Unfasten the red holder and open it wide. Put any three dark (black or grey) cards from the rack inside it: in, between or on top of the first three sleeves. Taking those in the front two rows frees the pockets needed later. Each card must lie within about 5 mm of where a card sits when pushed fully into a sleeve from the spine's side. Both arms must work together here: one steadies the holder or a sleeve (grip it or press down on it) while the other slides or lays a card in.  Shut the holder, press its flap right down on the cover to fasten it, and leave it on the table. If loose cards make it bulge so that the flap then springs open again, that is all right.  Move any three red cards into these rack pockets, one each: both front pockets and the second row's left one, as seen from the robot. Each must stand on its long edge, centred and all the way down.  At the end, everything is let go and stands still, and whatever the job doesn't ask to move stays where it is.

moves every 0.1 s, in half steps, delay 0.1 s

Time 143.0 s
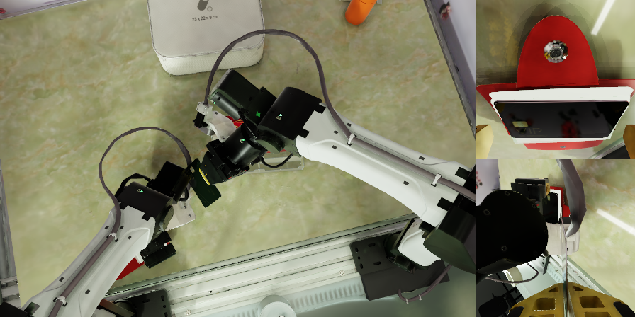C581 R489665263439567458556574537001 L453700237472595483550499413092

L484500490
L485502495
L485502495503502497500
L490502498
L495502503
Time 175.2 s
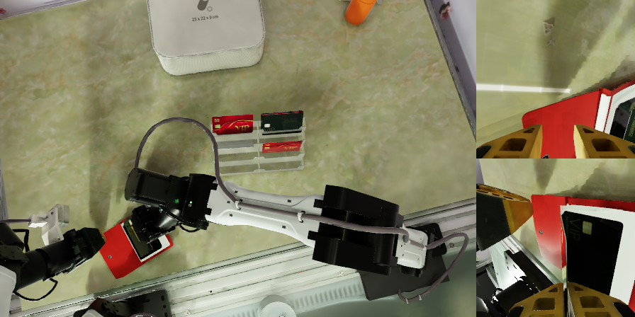C581 R452691238438569461559573535001 L428701235542587526573450547022

R501518496
R503518497
R505516497
R505514495
R505514495
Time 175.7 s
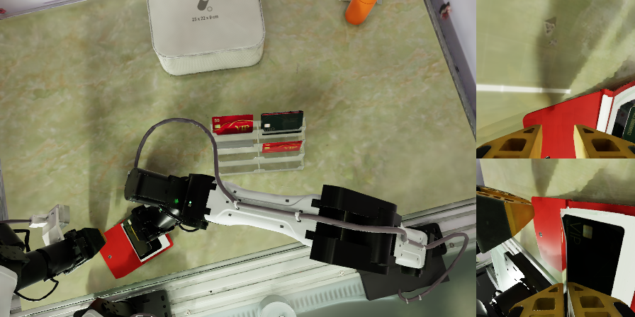C581 R452691238438568461559573535001 L428702235542587527573450547022

R505514495
R507514495
R507512495
R503506497
hold
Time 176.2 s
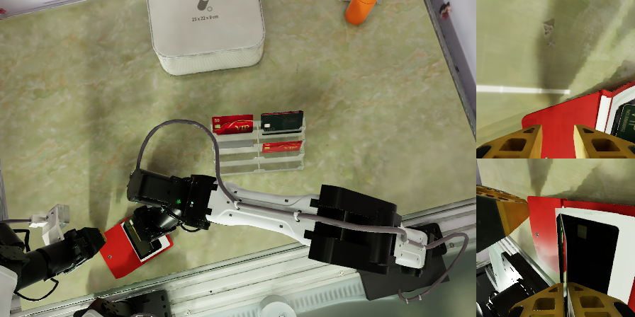C581 R452693238438568461558573535001 L428702236542587527573450547022

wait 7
R502504498
R502504498
R502504498
R502504498
R502504498
R502504498
R502504498
R502504498500500498540
R502504498500500498540
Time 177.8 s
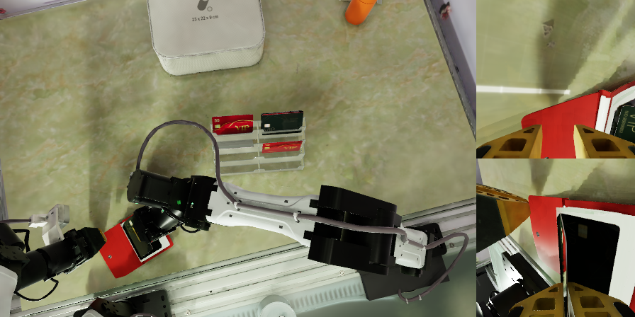C581 R452693237438568461558573535007 L428702236542587527573450547022

R502502500500500500540
R499496506500502500529
R498496508500502502521
R496496507502502502507
R498496508
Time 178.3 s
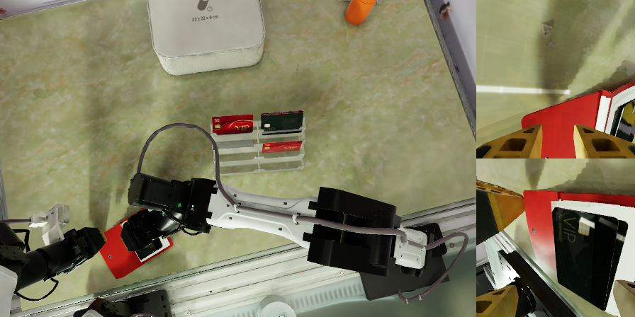C581 R453694236439569461559573535067 L428702236542587527573450547022

R498496508
R497494505
R501494506
R506494508
R512492511
R518488512
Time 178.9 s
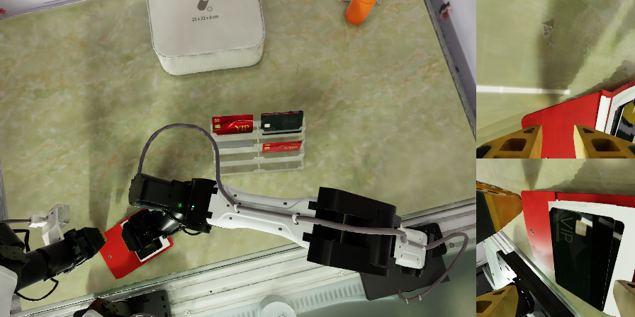C581 R453694236439569461559573535067 L428702236542587527573450547022

R525482516502500498500
R532476522504502493500
R538476529507502485500
R541476534510502482500
R534474530509502488500
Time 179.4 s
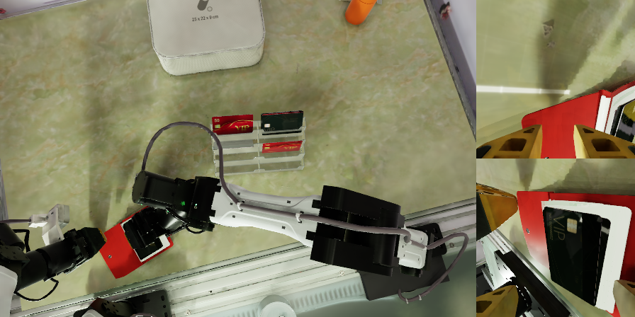C581 R455695237440570462561571535067 L428702236542587527573450547022

R528474531510502490460
R524474532510502490460
R517470533512500492460
R504460526510498500472
R497456524509498504482
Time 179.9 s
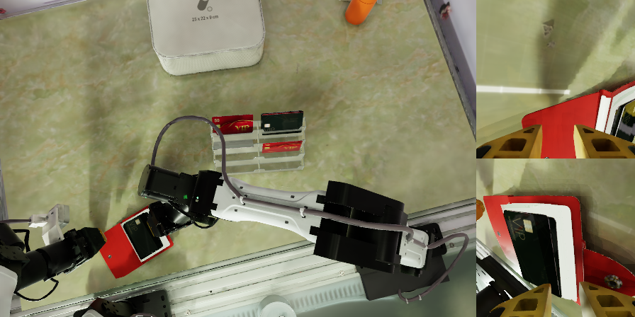C581 R461698241448578465570562535009 L428702236542587527573450547022

R496458526509498504500
R498458528512498503500
R496458528512498503500
R495460523509498504500
R494462517507498506500
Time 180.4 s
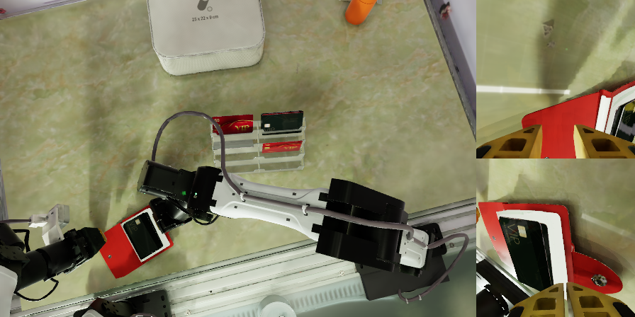C581 R462697243450580468572559537000 L428702236542587527573450547022

R493464515505496507500
R493462513505496507500
R491462512505496507500
R491466510505498507500
R495472505503498507500
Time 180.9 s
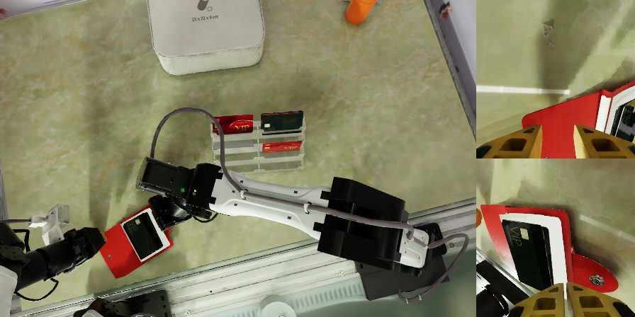C581 R462696245450581469571559538000 L428702236542587527573450547022

R498478502
R498480502
R496480501
R496486501
R496492499
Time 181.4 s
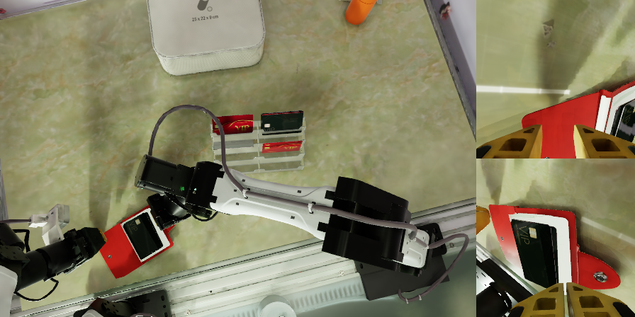C581 R462694245449580469570560539000 L428702236542587527573450547022

hold
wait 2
R494508507500500500500 L499496496
R493516515500500498500 L497490493498498498500
R489528522503500497500 L493490486501500496500
R490544524502500492500 L488490479502500492500
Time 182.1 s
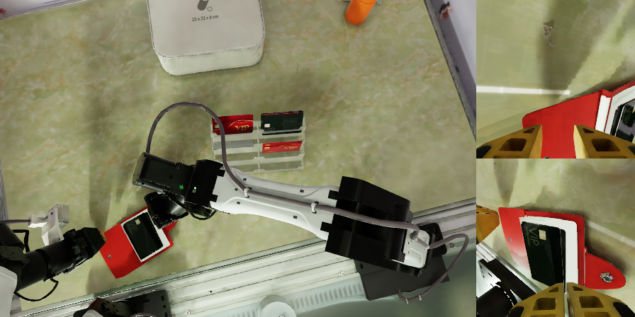C581 R460691247447579470569561539000 L428701235542586528573450547022

R499558514500500490500 L489492483501502494500
R506578512497500485500 L491494486504504493500
R508588508498500481500 L492496488504506491500
R506586510498500483500 L492498490502506490500
R506580508498500483500 L495500493504506493500
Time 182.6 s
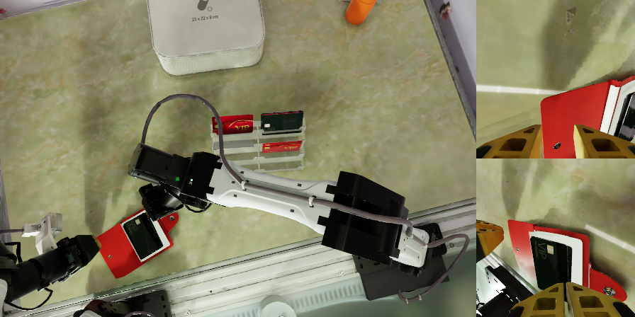C581 R458691250445579472568562540000 L426701232543585530570448548022

R509576504499500485500 L497502495504506493500
R508574502499500487500 L498506498504504493500
R508578500499500487500 L500508498502504490500
R508582500499500487500 L500506500504504493500
R506584499499500487500 L498502502503504497500
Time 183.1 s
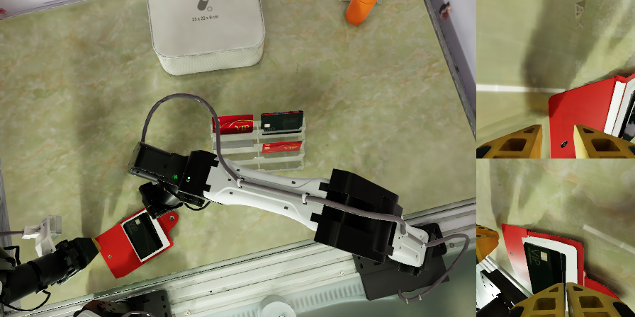C581 R457693251446579472568561540000 L425702231546584530569445547022

R506578499499500487500 L497500503
R506572499498500489500 L497500503
R506566499500500490500 L497500503
R506564499500500490500 L497500503
R506564499500500490500 L495500503
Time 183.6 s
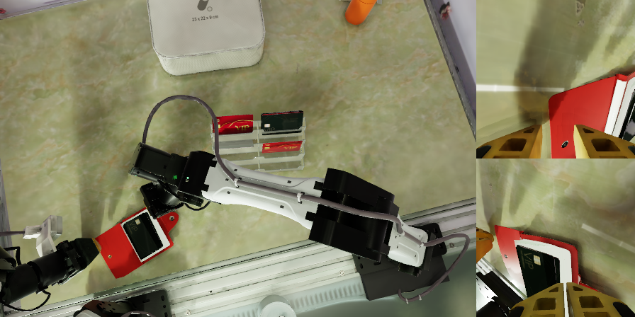C581 R457695251447580471569560540000 L426703231547583530569445546022

R506564499500500490500 L495498503
R506558499500500492500
R506540499499500494500
R504520499
R505508497
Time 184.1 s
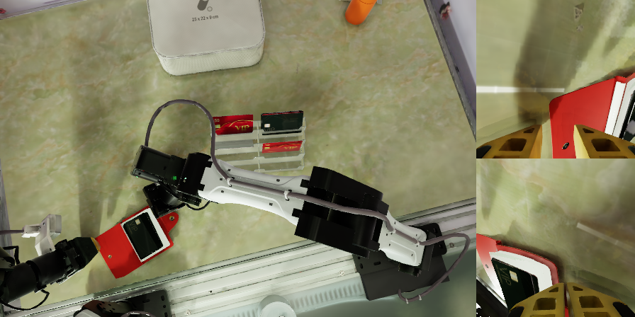C581 R458702251450582471571558540000 L425702231547583530570444545022

R507506497
R507508495
R507504497
hold
hold
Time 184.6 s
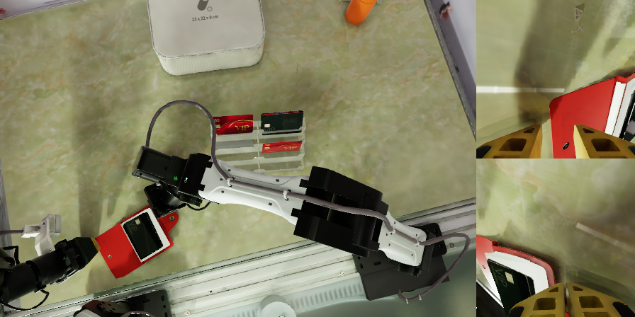C581 R458703251450582471571558540000 L425702231547583530570444545022

hold
R500500498
R497502495 L502500500498498498500
R495502495 L504502501
R493502494 L504502501
R493502496 L504502501
R491502496 L506502501
R490502498 L506502501
R490500500 L506502501
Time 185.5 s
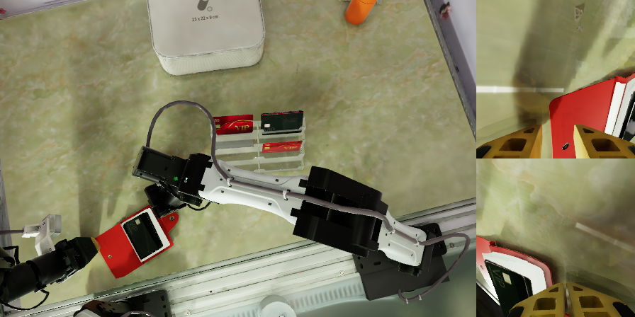C581 R458704251450582471572557540000 L425702231547583530569444545022

R492504498500502498500 L504502501
R496506499501502496500 L504502501
R496506499
R500508498499502494500
R504514499500502492500
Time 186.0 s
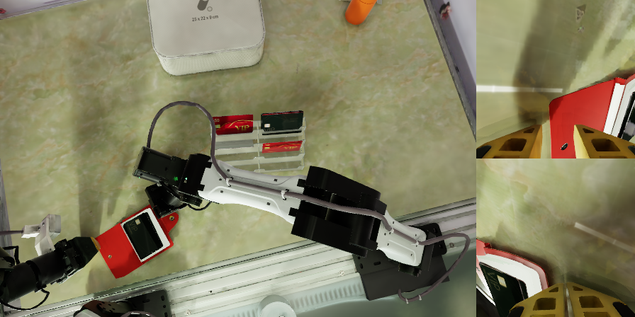C581 R459705251451582471572557540000 L425702231547583530568444546022

R504514499500502492500
R504514499500502492500
R504514499500502492500
R504514499500502492500
R505514497499502494500
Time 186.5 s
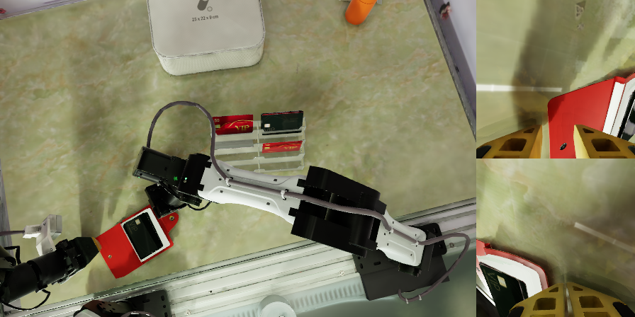C581 R458705251451582471572557540000 L426703231548582530568443547022

R505512497499502494500
R505512495499502494500
R505512497
R505512497
R505512497
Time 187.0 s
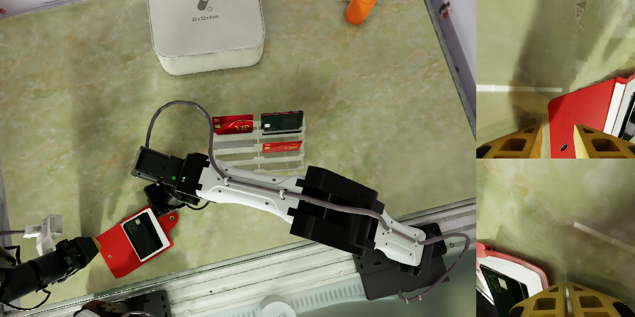C581 R458705252452583471573556540000 L425703231548583530568444546022

R505510497
R503510497 L500500502
R501508494 L502500502
R499506494 L503500503
R497506493 L503500503
R498506491 L503500503
R496506491 L504500501
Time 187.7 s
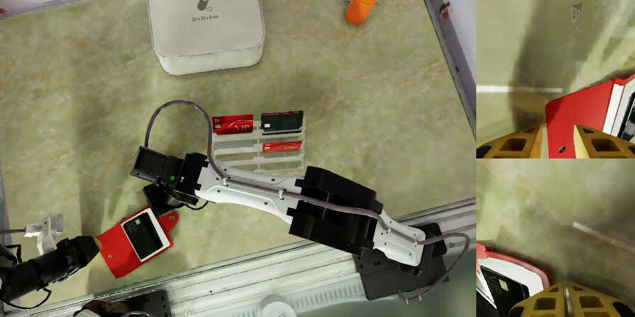C581 R458705252452583472573556540000 L426703232548582530568443546022

R498508489 L502500500
R496508489 L502500500
R499508487 L502500502
R501508488 L502500502
R501508488
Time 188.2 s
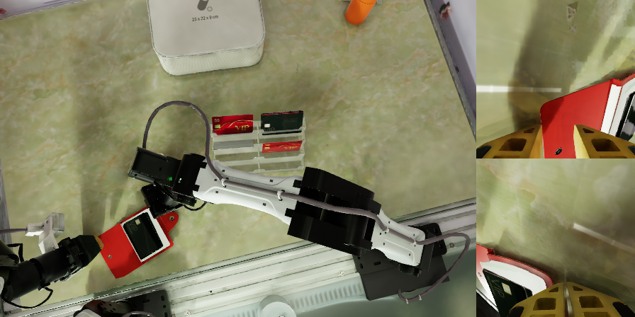C581 R457705252452583472573555540000 L427703232548582530568443546022

R503508488
R503508488
R502508490
R502508490
R503508488
R502508490
R503508488
R502508490
R502508490
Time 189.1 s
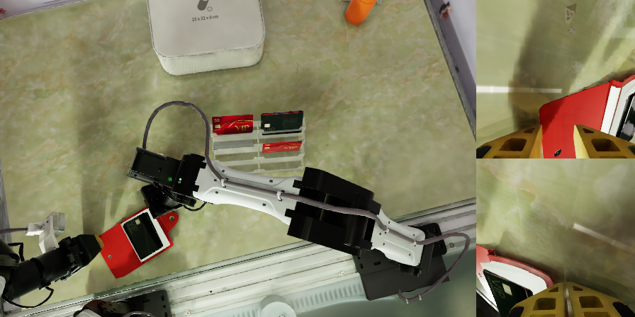C581 R457705252452583473574555539000 L427703233548582531568443546022

R503508488 L502500498
R502508490 L502500500500502502500
R502508490 L504500501
R502508490
R502508490 L504500499
R502508490 L504500499
R504508491 L504500499
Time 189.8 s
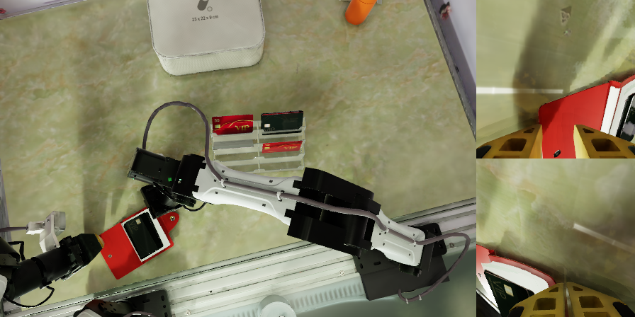C581 R457705251452583473574555539000 L427703233547583531569444545022

R504508491 L504500499
R504508493 L504498499
R504508493 L504496499
R504508493 L504496499
R504508493 L504494499
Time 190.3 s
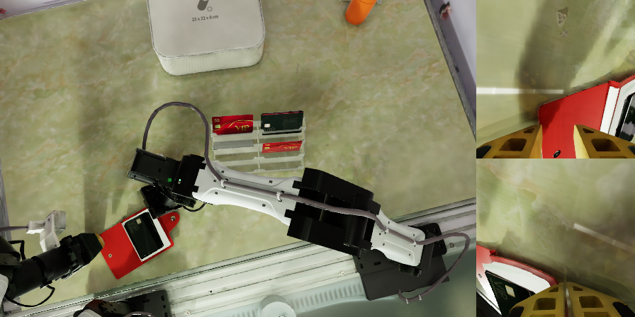C581 R456705251452583473574555539000 L427702233546583531570444545022

R504508493 L505494497
R504508493 L505494497
R504508493 L507494497
R504508493 L507496495
R504508493 L507496495
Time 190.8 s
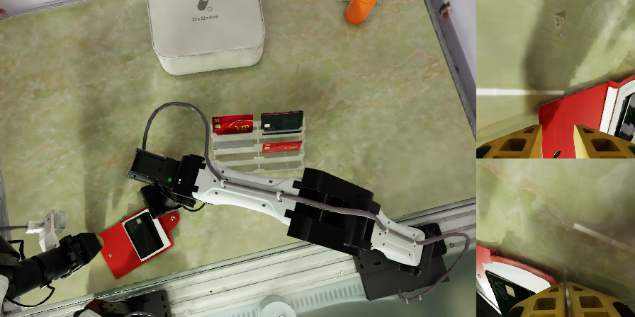C581 R456705251452583473574555539000 L427702234546583531570445545022

R504508493 L507496495
R504508493 L507496495
R504508493 L507496495
R504508493 L507496495
R504508493 L505498497
R504508493 L502498498
R504508493
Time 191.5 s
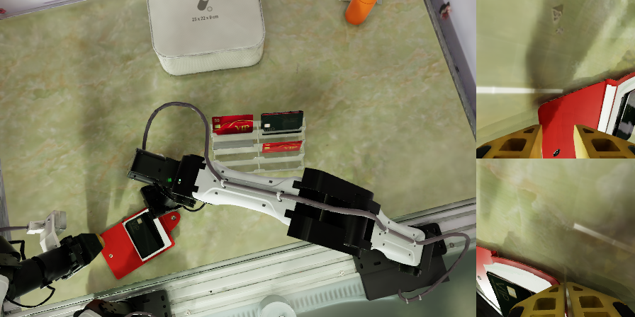C581 R456705251452583473574555539000 L428702233547583530570444545022

R504508493
R504508493
R504508493
R504508493 L498498502503500497500
R504508493 L498496502506500493500
R504508493 L498494502507500487500
R504508493 L499494504512500484500
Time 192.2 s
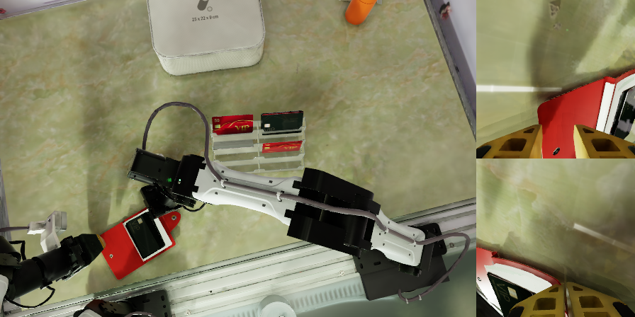C581 R456705251452583473574555539000 L428701233548582530569443545022

R504508493 L499494504515500481500
R504508493 L501492504517502481500
R504508493 L501490504517502481500
R504508493 L501490504517502481500
R504508493 L501490504517500481500
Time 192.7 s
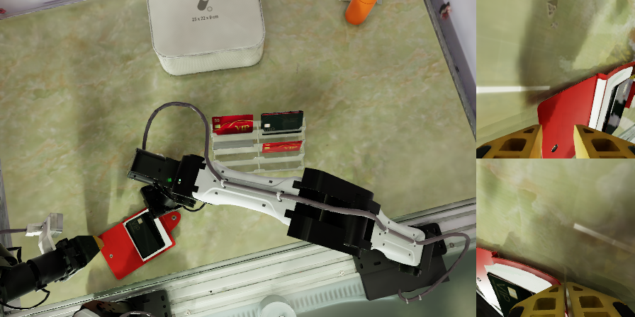C581 R456705251452583473574555539000 L428700233556576534562435543022

R504508493 L503490505517500479500
R504508493 L503490505517500479500
R504508493 L505488505519500480500
R504508493 L505488505519500480500
R504508493 L505488503517500479500
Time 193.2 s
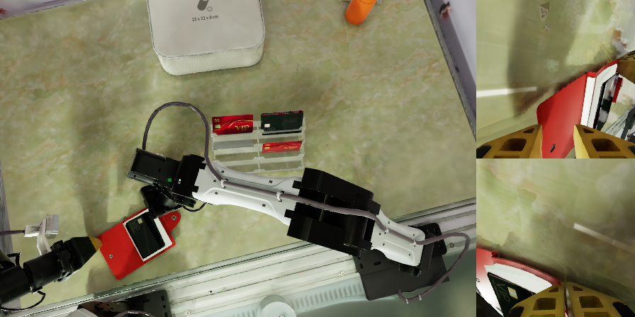C581 R456705251452583473574555539000 L428699233564567538555426538022

R504508493 L505490503515500479500
R504508493 L505490503515498481500
R504508493 L508490502514498485500
R504508493 L508490502511498486500
R504508493 L506490501509498488500
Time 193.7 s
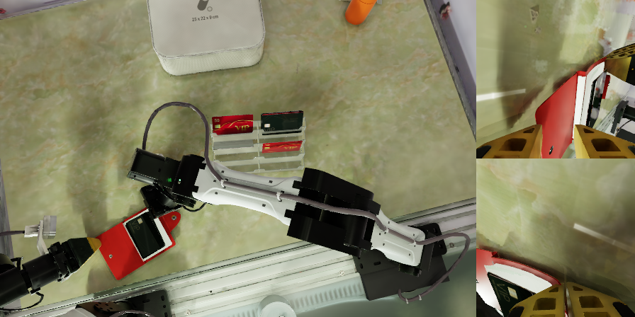C581 R456705251452583473574555539000 L428699233569559542550419532022

R504508493 L506492501507498489500
R504508493 L506492501504496491500
R504508493 L504494501504496491500
R504508493 L504496499504496493500
R504508493 L504498499
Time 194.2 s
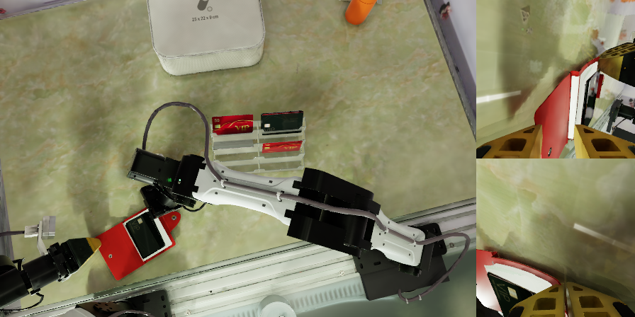C581 R456705251452583473574555539000 L428698233571556544547417530022

R504508493 L502498500
R504508493
R504508493
R504508493
R504508493
R508502500497498503500 L504500501
R511498507498498508500 L508498502
R516494510498498508500 L511494505
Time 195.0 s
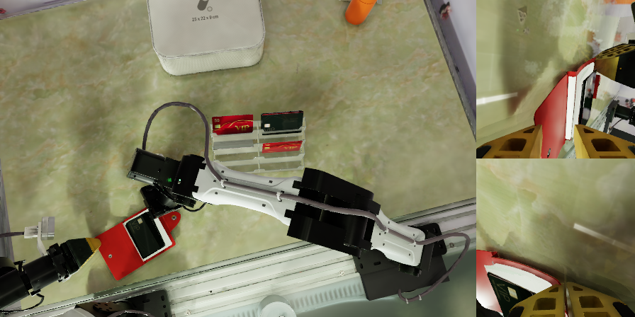C581 R456705251452583473574555539000 L428697234571554545545416530022

R520490511499498506500 L515490505
R524480512 L519484506
R527470514 L521478507
R532462513500498502518 L521472507497500505500
R537452510500498502518 L523468507495500505500
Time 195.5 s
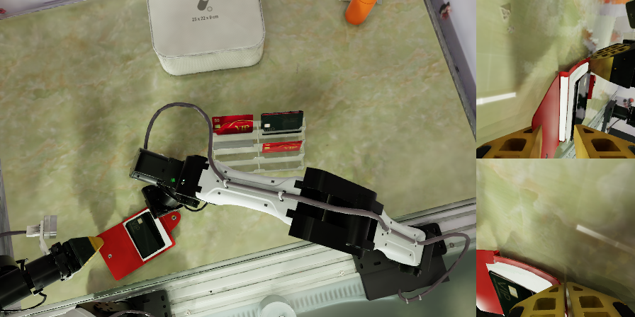C581 R456704251450582472572558539002 L430696234571554545545416529022

R550446507500502500514 L529466509493500505500
R560448507500506500500 L533464508493500505500
R562442508500510502500 L541464509493500505506
R557436509501512504500 L546462513490498506506
R547434509502516509500 L552468516490498506512
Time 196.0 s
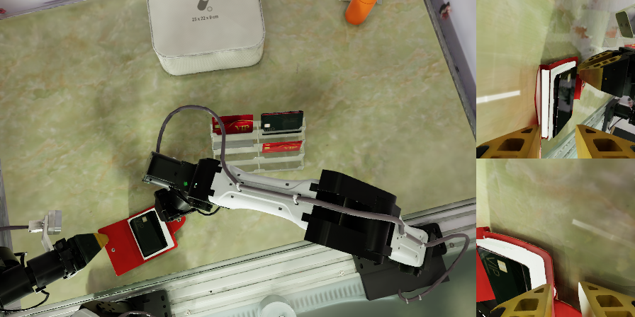C581 R465703249453583472575555538018 L435689236569558542550419529025

R541432509504518511500 L554472516490496508509
R531438507503520513500 L551486518488494508511
R519442508505518515500 L547496519490492508507
R508450510504518517500 L539508525493492511500
R505456505506518518500 L530516531497490514500
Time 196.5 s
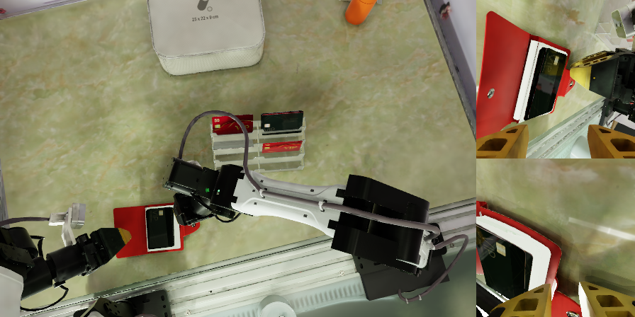C581 R474702247453585475579553530018 L448685237569564534554423533041

R506462501507518516500 L520522537500490516500
R509466498505516513500 L513524540504490517500
R508466500504512511500 L505528542509490516500
R508466500502506509500 L499530543511490515500
R508466500501504506500 L490528545513506513500
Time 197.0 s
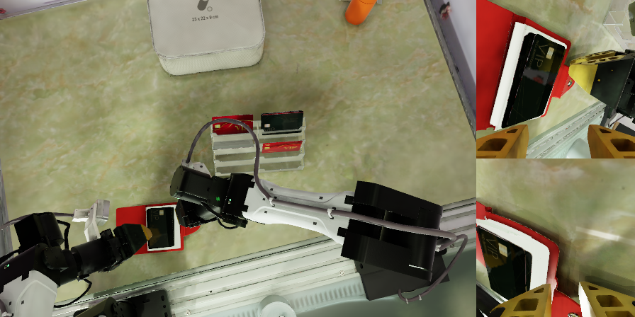C581 R474702247447583482579556525018 L457688238568567529556427539041

R508466500501502506500 L485522546517526514500
R508466500501502506500 L476518552518542512500
R508464500501500506500 L468512558526552514500
R506466499501500506500 L463508555527556516494
R502468502503500507500 L466512540523556516494
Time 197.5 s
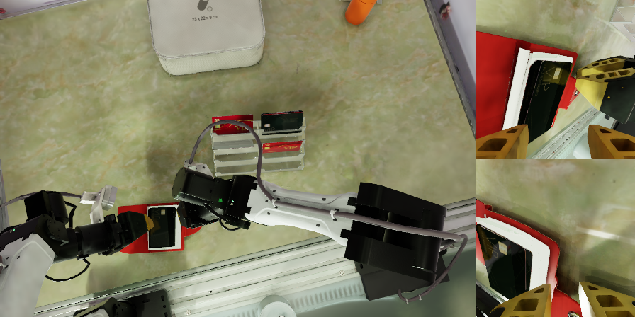C581 R476702247448583482580555524018 L456692244573566518560426530040

R495470503503500507500 L472516522517550514484
R487472505502500511500 L477518509514546511487
R482476506502500511500 L485516501510534510485
R485484505502500509500 L487514501508522510491
R486490507503500507500 L491518504508514512492
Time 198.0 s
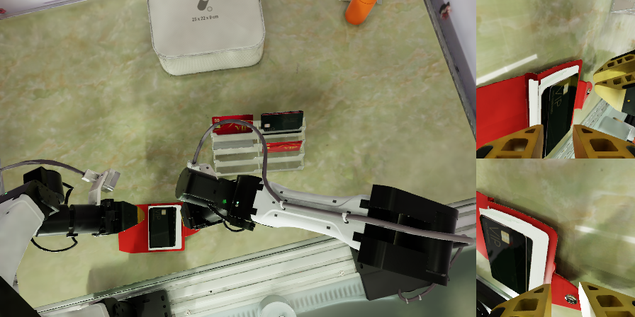C581 R478700246448584482580555524018 L452694247575566505565425511018

R487490505503500507500 L491524510506510512500
R487490505501500506500 L487534511505510513500
R488490506 L480540514507510514500
R491492504 L476538515511508517500
R493494505 L473536519514508520487
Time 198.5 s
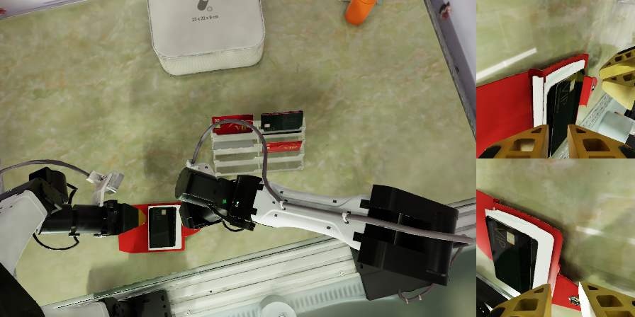C581 R477699246447583483579556524018 L453696246576565501564424511013

R493494503 L473534520516508522487
R495496503 L475532519514508520500
R496496501 L476534517512508521500
R496496499 L474536515512508521500
R496498499 L474536515512508521500
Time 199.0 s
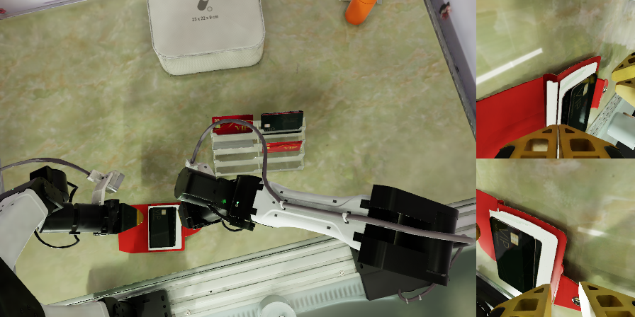C581 R476699247446582483579557524018 L451699246574568500567426508000

L475534513512508521500
L478530514510508519500
L481526512511506517500
R503502497 L483524513509506516500
L483524513509506514500
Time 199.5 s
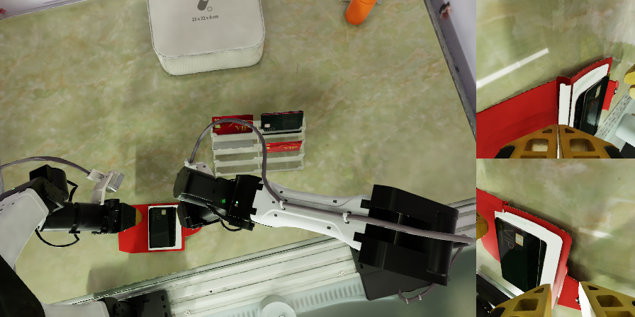C581 R476698247445582483578557524018 L450700247571570500570429506000

L483522511509506514500
L485520511508504512500
L490514510506502508500
L494508507505502505500
L500504502
